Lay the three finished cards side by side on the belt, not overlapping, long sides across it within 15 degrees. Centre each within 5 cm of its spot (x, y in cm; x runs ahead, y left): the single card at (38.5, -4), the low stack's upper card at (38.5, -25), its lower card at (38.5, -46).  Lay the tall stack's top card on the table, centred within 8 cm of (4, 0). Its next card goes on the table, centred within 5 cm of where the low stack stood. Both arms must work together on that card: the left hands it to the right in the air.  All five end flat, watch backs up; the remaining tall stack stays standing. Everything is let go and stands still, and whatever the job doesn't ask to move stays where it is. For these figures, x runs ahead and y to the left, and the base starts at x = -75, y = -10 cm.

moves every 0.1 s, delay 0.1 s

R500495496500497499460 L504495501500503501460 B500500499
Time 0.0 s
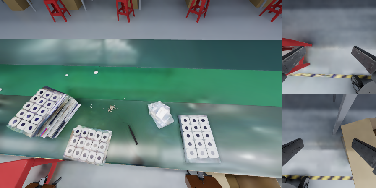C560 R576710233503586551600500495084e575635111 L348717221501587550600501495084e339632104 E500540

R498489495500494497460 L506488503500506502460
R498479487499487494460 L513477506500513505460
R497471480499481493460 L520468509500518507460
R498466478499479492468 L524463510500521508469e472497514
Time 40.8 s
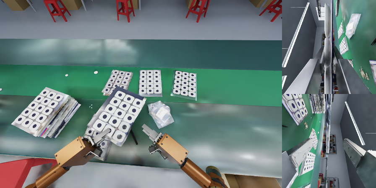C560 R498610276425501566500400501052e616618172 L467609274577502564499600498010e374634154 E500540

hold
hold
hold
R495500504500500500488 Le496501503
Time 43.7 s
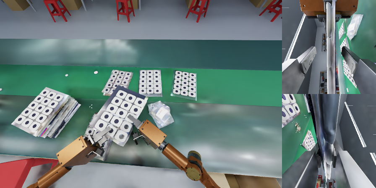C560 R484609288424500565500400500010e599625183 L467609274577502564499600499045e371634157 E500540

L495500496
L490500491
R509502498499501500491 L481500482e470504490
R517504496499502500491 L474500476e459504485
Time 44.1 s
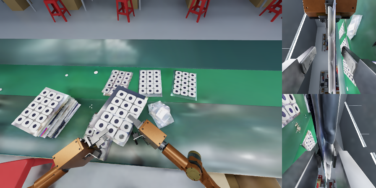C560 R485609288425500566500400501010e601625180 L463608270577501564500600498045e366635154 E500540

R536508492499504498491 L473502476
R552511489498507497491 L474502478
R560515486498508497491 L483502484
R562516485498508497491e549476466 L490502490e479499496
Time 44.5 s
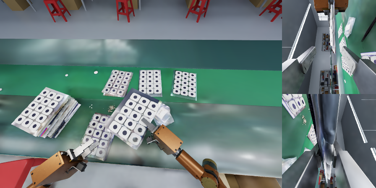C560 R504613283431504572498400503010e612620169 L452609262576502564499600499045e353635148 E500540

R564516485497508496491 L495501495e483500502
R564515485498507496491
R563515485498507496491e553453480
R564515485498508496491e546452479
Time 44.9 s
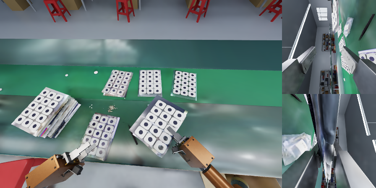C560 R532620276440510579494400508010e633605157 L450609261577502564498600499045e348635148 E500540

R564513485498508496491
R564515485497508496491 Le493500505
R562514486498508496491 Le492500506
R561514486498507496491
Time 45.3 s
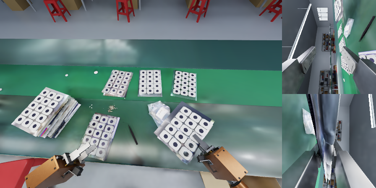C560 R558624269451514586490401511010e647587148 L451609260577502564499600499045e348635148 E500540

R546515490494505493491
R531517495490504490491
R513517499487503489491e443571428
R499516503485501488491e422596439
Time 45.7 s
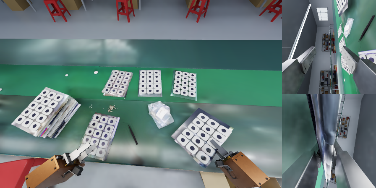C560 R570631266457531585479405523009e647583138 L451609260577502564499600499045e347635149 E500540

R509522501488503489492e444563467 Le492500506
R509519501493503494492e474527491 Le491500507
R501508501
hold
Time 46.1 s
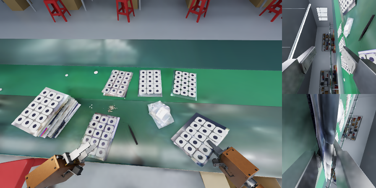C560 R573638266463545581470411535010e631602128 L451609260577502564499600499045e345635150 E500540

hold
hold
hold
hold
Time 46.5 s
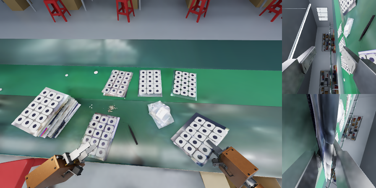C560 R573638266463545581470411535010e631602128 L451609260577502564499600499045e345635151 E500540

hold
hold
R500500500500501500514
R500499499501501501511
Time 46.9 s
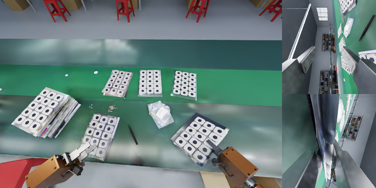C560 R573638266463545581471411536019e630603128 L451609260577502564499600499045e345635151 E500540

R500500500499501500532
R501503500497501500528
R501506501494501500540
R500508502490502499534
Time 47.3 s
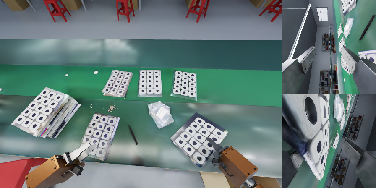C560 R573639266464549579472413540070e629604129 L451609260577502564499600499045e345635151 E500540

R500509503489502499514
R500509503489502499500
R501508503490502499500
R501507503491502499500
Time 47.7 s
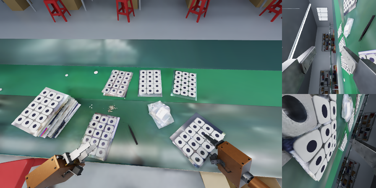C560 R573643266466561571472421555084e629606134 L451609260577502564499600499045e345635151 E500540

R510503484495501500500
R519500466
R523492459
R523481458
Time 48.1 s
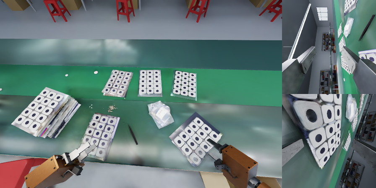C560 R578641256466564569473423558084e633599128 L451609260577502564499600499045e345635151 E500540

R518473469
R512470479
R507478488
R505488492e507483493
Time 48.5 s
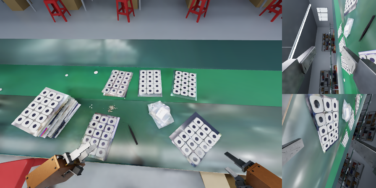C560 R583629246466563569472423557084e639586117 L451609260577502564499600499045e345635151 E500540

R503495496e505490496
R502499499
hold
hold
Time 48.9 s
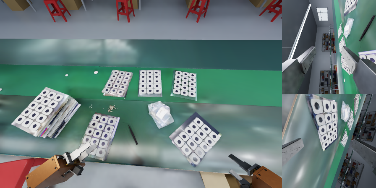C560 R584628245466564569472423558084e640583116 L451609260577502564499600499045e345635151 E500540

hold
hold
hold
hold
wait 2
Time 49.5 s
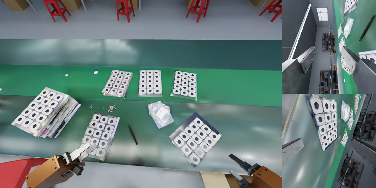C560 R584628245466564569473423558084e640583116 L451609260577502564499600499045e345635151 E500540

hold
hold
hold
hold
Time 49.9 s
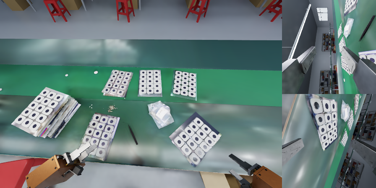C560 R584628245466564569473423558084e640583116 L451609260577502564499600499045e345635151 E500540

done
